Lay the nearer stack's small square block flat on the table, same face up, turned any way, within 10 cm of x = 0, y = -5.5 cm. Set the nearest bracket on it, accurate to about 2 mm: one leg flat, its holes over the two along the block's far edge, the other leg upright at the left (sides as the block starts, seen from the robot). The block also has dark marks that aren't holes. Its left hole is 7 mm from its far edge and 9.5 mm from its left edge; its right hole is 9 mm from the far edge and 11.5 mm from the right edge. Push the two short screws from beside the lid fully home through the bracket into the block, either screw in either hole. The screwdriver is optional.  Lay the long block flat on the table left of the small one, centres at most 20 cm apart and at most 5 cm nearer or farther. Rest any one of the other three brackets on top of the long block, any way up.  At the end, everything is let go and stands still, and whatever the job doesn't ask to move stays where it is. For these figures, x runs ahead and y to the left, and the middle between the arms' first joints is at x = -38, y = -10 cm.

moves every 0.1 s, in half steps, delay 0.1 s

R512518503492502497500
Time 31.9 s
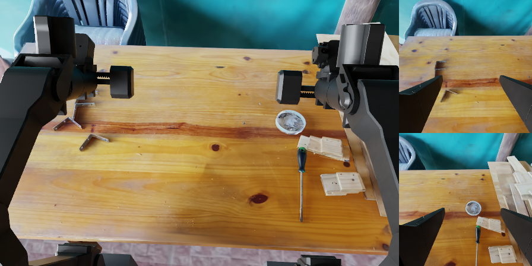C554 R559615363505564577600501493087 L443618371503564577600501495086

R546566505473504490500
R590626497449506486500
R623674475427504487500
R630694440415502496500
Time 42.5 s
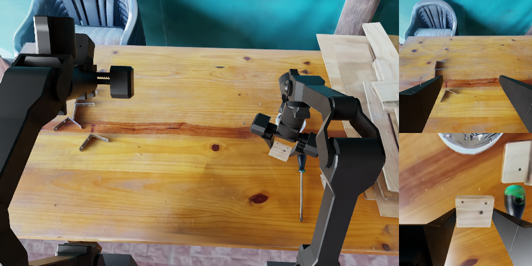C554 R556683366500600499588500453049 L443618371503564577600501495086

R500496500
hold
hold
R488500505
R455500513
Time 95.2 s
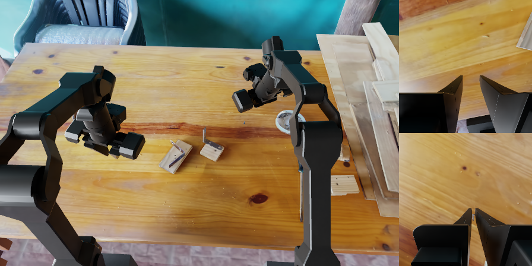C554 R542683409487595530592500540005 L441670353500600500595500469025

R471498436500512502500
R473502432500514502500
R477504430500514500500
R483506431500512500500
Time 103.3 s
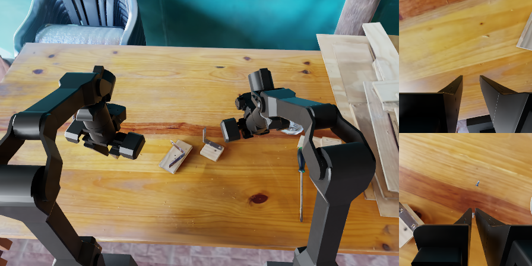C554 R534683382488591540596501528004 L441670353500600500595500469025

R500494502539498511500
R500492502539498511500
R498494502541498509500
R498492504541496509500
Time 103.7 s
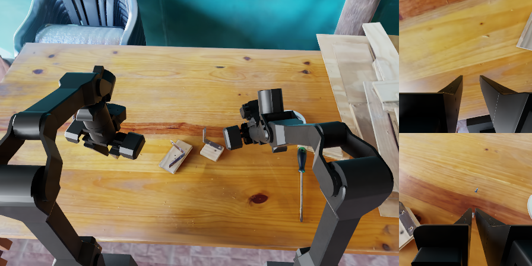C554 R534681383481576563596501529004 L441670353500600500595500469025

R500494502541496509500
R500492502541496509500
R498494500539496509500
R498492502539496509500
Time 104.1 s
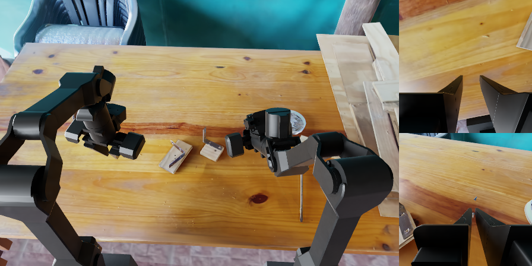C554 R534680384475554581595498531004 L441670353500600500595500469025

R500492502539496509500
R502492502541498509500
R500496500525498506500
R500498498508500501500
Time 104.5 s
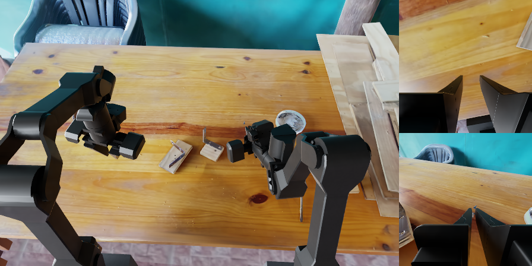C554 R534678384470528591594496532004 L441670353500600500595500469025

hold
hold
hold
hold
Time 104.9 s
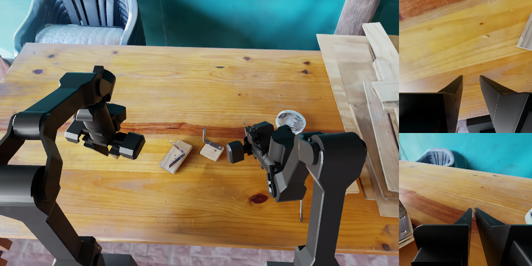C554 R533678384470528591594496533004 L441670353500600500595500469025

hold
R471498486500494502500
R406498451498480504500
R362496416496470506500
R386498420496476506500
R449498462498490502500
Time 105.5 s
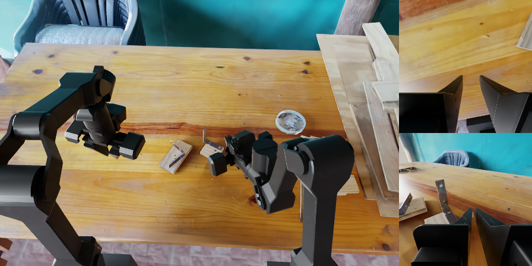C554 R515678373456528586589499546004 L441670353500600500595500469025

R492498495
hold
hold
hold
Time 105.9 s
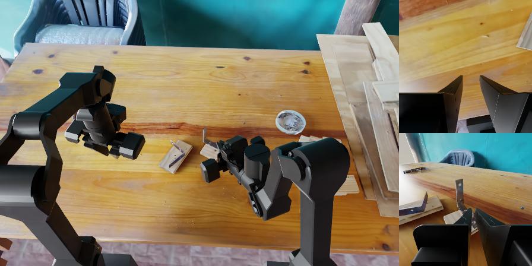C554 R511678370455528584588500547004 L441670353500600500595500469025

R502504500
R500506500
R502508500
R502510502
R502506500
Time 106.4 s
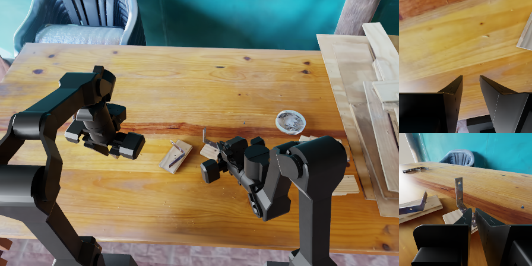C554 R512679370455528585588499547004 L441670353500600500595500469025

hold
hold
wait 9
R500506500
R498508500
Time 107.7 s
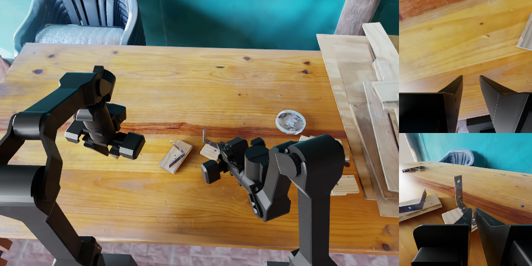C554 R512679370455528585588499547004 L441670353500600500595500469025

R498510502
R500508502
hold
hold
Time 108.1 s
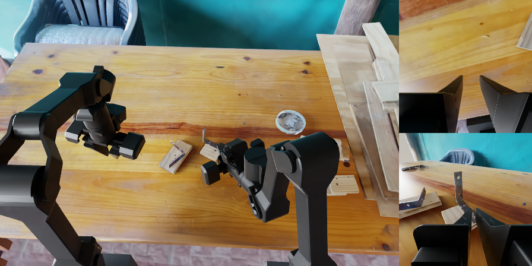C554 R512681370455528585588499547004 L441670353500600500595500469025

hold
hold
R500500502500500502510
R498498500502500502510
R500500500500500500506
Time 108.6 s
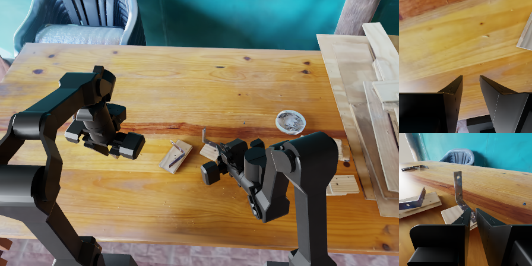C554 R512681370455527585588499547016 L441670353500600500595500469025

hold
R500488500
R502478500500500504500
R502486500
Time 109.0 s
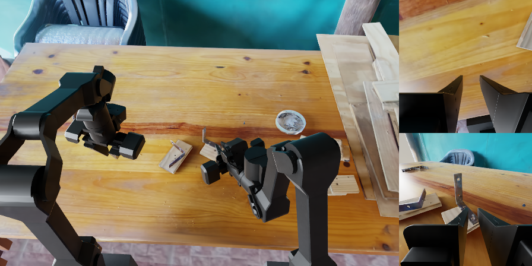C554 R512679370454527585588500547015 L441670353500600500595500469025

R500496498
hold
hold
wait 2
R500500500500500500485
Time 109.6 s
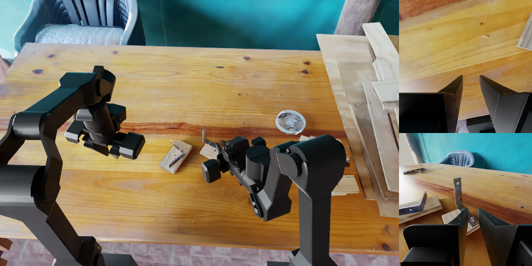C554 R512678370454527585588501547015 L441670353500600500595500469025

R500500498500500500485
R500504500
R500508500
R500508502
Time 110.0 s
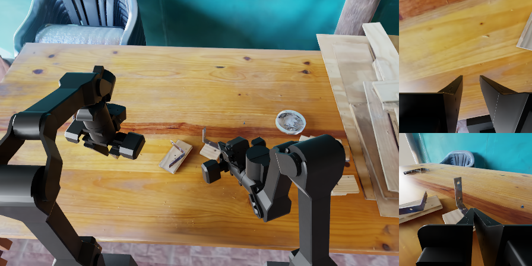C554 R512679370454527585588501548000 L441670353500600500595500469025

R498508500
R498508500
R500508500
R500508500
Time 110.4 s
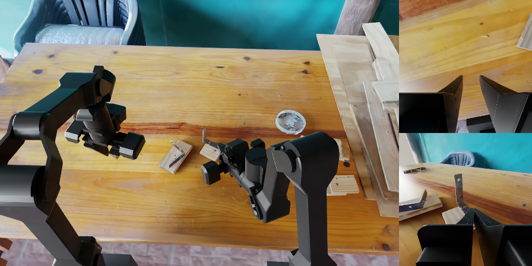C554 R512680370454526585588501548000 L441670353500600500595500469025

R500506500
hold
hold
hold
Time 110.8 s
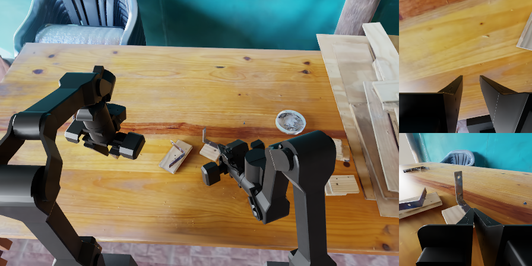C554 R512681370454527585588501548000 L441670353500600500595500469025

R500496502
R500490500
R500492500
hold
hold
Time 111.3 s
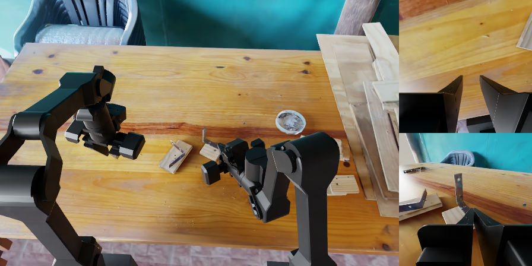C554 R512680370454527585588501548000 L441670353500600500595500469025

hold
R500496500500500500514
R500492500500500500514
R500492500489500489512
R500494498476502478500
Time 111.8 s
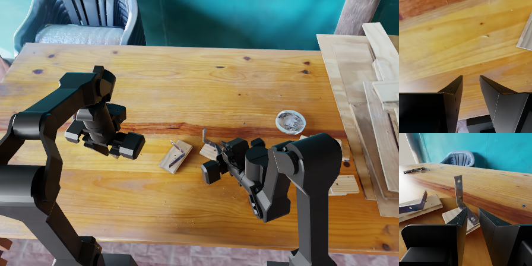C554 R512679370454527584588501548016 L441670353500600500595500469025

R500492500470502474500
R502492500470500474500
R502488500472498474500
R502490498470498472500
